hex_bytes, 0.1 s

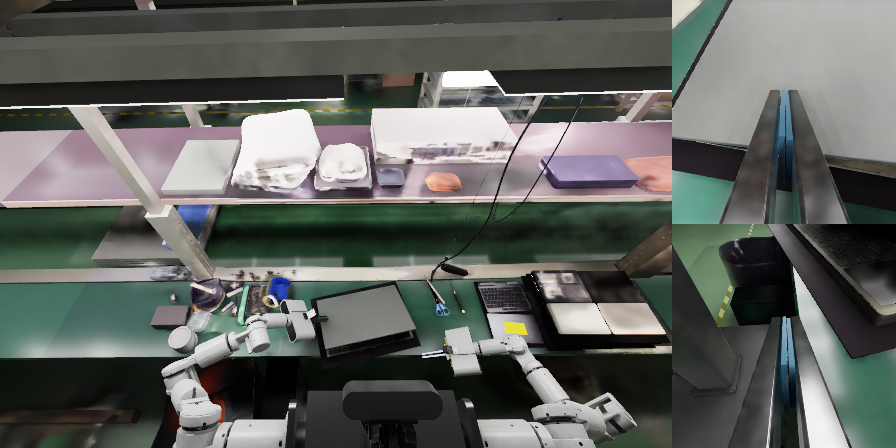R 315 1217 342, -89 45 0, 1 0 100, 0. L -79 1180 478, 70 65 29, 37 1 -93, 0. Camera 1251, -2 77 64, 100 3 0

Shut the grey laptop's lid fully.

7F57F17FB800800800FFF7E480980F800800800FFF
